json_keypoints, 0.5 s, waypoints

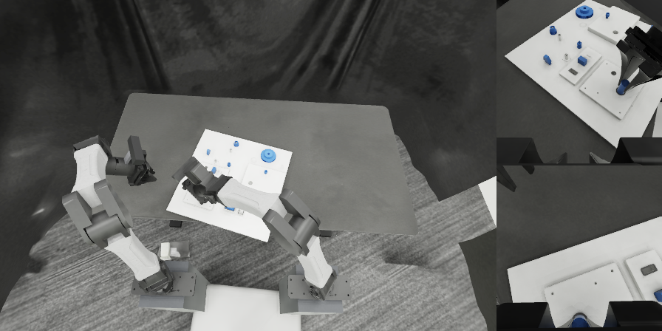R 293 159 41, 37 52 -77, 82 -58 0, 13. L 332 322 107, 29 -70 -65, -92 -39 1, 26. Camera -92 -14 961, 49 0 -87, 2 -100 1
{"right": {"points": [249.0, 96.7, 134.0, 279.5, 168.3, 41.2, 306.6, 149.0, 41.2]}, "left": {"points": [296.9, 405.8, 184.4, 311.2, 312.6, 106.7, 353.3, 330.6, 106.4]}}

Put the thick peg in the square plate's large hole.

{"right": {"points": [241.6, 86.5, 123.9, 282.0, 161.0, 38.4, 298.2, 149.3, 38.2]}, "left": {"points": [296.9, 405.7, 184.3, 311.4, 312.5, 106.6, 353.0, 330.2, 106.4]}}
